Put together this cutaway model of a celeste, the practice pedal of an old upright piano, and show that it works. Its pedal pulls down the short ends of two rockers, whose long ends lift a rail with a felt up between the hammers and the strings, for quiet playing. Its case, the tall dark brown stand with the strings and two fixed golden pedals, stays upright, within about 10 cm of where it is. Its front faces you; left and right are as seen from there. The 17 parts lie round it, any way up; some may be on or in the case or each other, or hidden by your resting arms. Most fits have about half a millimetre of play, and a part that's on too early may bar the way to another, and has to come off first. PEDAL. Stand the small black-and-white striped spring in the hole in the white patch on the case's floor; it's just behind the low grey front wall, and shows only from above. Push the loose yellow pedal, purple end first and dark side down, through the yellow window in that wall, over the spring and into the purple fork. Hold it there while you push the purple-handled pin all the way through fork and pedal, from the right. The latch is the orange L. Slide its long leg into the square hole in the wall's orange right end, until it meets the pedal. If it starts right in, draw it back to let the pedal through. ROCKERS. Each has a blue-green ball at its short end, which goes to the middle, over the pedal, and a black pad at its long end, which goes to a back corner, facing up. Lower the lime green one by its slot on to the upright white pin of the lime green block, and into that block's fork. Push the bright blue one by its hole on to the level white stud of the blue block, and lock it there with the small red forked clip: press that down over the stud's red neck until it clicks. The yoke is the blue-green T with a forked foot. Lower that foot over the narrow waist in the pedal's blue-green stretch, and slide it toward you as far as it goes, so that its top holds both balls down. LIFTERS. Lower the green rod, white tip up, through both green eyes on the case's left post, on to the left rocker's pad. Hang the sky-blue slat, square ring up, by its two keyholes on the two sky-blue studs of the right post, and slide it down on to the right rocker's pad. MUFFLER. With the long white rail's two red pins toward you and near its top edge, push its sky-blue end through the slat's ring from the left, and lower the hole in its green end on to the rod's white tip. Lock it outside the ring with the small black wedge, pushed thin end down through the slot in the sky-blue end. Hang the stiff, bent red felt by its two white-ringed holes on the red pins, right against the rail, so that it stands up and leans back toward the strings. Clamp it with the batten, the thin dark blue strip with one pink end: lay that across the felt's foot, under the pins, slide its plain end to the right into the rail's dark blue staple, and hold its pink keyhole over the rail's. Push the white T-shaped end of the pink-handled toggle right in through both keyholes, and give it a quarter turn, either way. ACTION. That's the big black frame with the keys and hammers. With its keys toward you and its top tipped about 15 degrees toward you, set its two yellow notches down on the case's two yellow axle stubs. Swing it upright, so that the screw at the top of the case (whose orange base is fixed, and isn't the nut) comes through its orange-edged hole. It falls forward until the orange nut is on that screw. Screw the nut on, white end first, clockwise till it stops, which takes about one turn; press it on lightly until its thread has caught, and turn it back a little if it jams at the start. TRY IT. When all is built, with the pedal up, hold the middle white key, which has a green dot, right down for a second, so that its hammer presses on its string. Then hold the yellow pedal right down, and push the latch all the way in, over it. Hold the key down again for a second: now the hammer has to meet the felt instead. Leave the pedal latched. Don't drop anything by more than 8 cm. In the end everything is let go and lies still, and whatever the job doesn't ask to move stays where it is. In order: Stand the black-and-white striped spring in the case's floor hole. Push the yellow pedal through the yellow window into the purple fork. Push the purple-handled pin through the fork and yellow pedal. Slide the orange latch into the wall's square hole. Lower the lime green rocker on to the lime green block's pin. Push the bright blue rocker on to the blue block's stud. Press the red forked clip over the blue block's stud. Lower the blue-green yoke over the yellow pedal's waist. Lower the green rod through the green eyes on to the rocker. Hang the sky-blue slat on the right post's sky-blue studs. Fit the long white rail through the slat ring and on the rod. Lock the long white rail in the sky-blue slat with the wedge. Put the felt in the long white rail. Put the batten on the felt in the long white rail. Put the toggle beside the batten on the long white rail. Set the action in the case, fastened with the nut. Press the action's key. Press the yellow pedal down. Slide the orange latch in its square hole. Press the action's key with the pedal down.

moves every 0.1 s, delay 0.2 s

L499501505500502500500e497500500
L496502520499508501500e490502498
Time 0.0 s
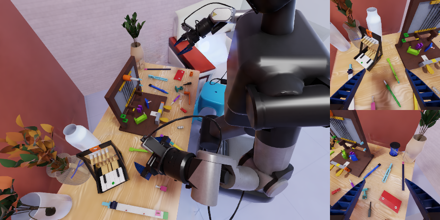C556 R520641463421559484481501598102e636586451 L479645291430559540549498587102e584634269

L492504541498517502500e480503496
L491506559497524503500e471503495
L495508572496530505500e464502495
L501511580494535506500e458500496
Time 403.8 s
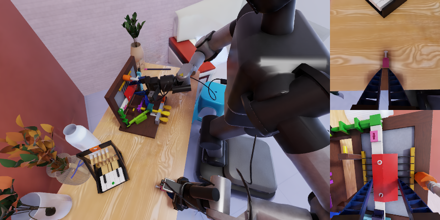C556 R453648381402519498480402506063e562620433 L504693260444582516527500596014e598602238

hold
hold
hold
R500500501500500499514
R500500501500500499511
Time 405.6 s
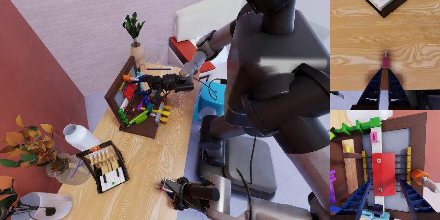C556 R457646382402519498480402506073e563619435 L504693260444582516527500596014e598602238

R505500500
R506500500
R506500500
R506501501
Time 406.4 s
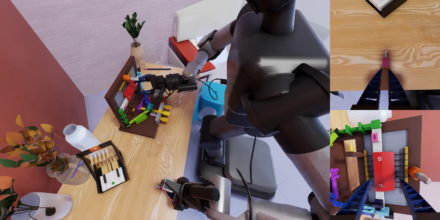C556 R461646382402519498481402507073e566620436 L504693260444582516527500596014e598602238

R505501500
R506500500
R505501500
R502501500
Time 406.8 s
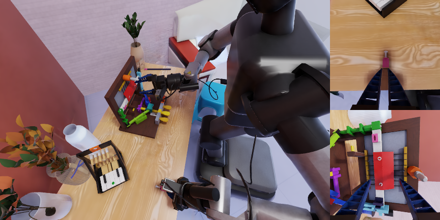C556 R463645382402519498481402507073e567620437 L504693260444582516527500596014e598602238

hold
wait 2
R501501504497503499500e501501499
R501503514489509498500e504505495
R502506525478517498500e507510490
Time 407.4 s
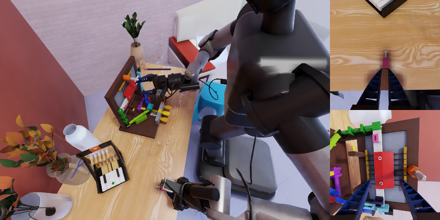C556 R463645382402519498481402507073e568621436 L504693260444582516527500596014e598602238

R506510536471525497500e509513486
R511516542467529497500e511515483
R516519541467530498500e512514482
R521522538471529499500e512513483
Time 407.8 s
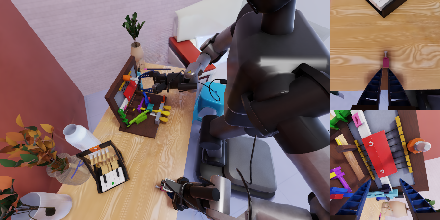C556 R465649394405525518485412544073e570624433 L504693260444582516527500596014e598602238

R520519529477524499500e509510486
R514514518486515499500e506506490
R505506507495507500500e502503495
R501502501
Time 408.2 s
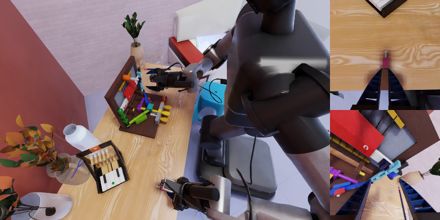C556 R473656408416537540507435575073e574628427 L504693260444582516527500596014e598602238

hold
hold
hold
R499501503499501500500e500499501
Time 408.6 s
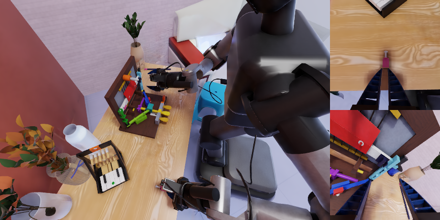C556 R474657409418539542510437577073e575629426 L504693260444582516527500596014e598602238

R498505512496504500500e500499502
R496511526492509500500e499498503
R495516540488515500500e498498504
R496521552484520500500e497497505
R498523561481524501500e497496506
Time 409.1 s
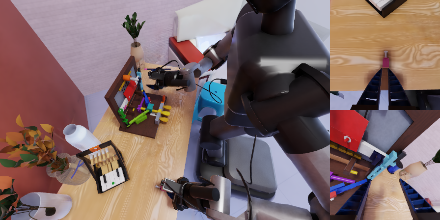C556 R473660415422542546517444581073e574629427 L504693260444582516527500596014e598602238

R502525569478529503500e497496507
R508527573474533505500e497495508
R514528574472537507500e498494509
R521528573470541509500e498494510
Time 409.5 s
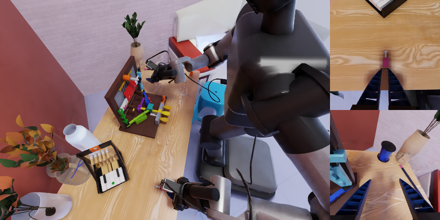C556 R472670436437555555544467583073e573627429 L504693260444582516527500596014e598602238

R525529567468544511500e498494510
R528527561466546513500e499494510
R528524552466548515500e500494511
R527521544466550517500e500493511
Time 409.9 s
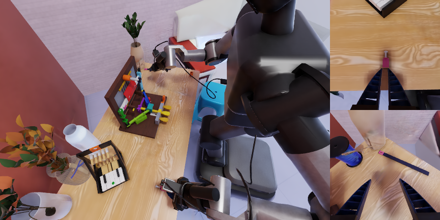C556 R482684466464577553590513542073e572625433 L504693260444582516527500596014e598602238

R524518535466550518500e501494510
R520513529467549518500e502494510
R515509522468547518500e502494509
R509504519469544517500e502495508
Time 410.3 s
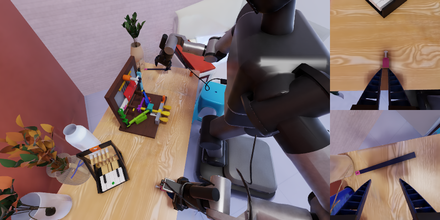C556 R492693481474592531584537460073e573623437 L504693260444582516527500596014e598602238

R506501516471540516500e502495508
R502496514474536515500e503496506
R501495512478531513500e504498505
R500494511482525511500e503498504
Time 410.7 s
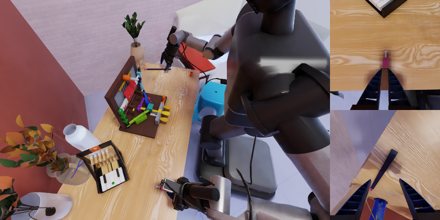C556 R495695487463593508533521408073e573620440 L504693260444582516527500596014e598602238

R500496509487517508500e503499503
R500497506492510505500e502499502
R500498503497504502500e501500500
R499498501
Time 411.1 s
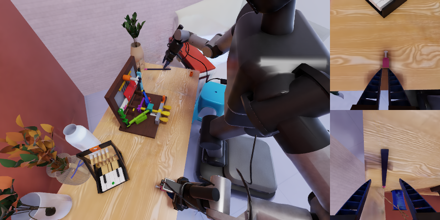C556 R495693491452588500501501400073e574620442 L504693260444582516527500596014e598602238

hold
hold
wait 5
R498506500500500501460
R495511500500500501460
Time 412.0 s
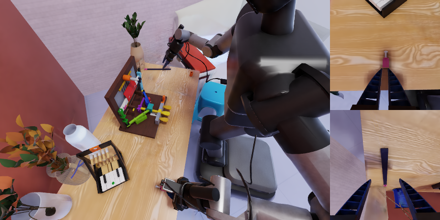C556 R495692491451587500499499400073e574619442 L504693260444582516527500596014e598602238

R494514499500501500472
R493513500500500501490
R494514499
R497509500
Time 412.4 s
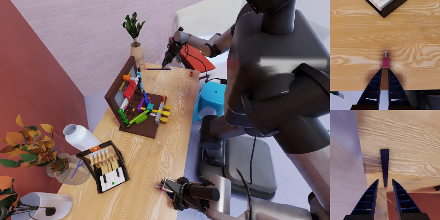C556 R493696491450586501499500400033e572618442 L504693260444582516527500596014e598602238

R496507500
R495508501
R495509500
R496506501
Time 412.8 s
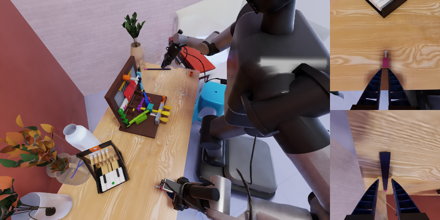C556 R491701491449586500499500400032e568616443 L504693260444582516527500596014e598602238

R498502501500501500468
R499500501500501500468
R501501500500500500481
R502502500500500500485
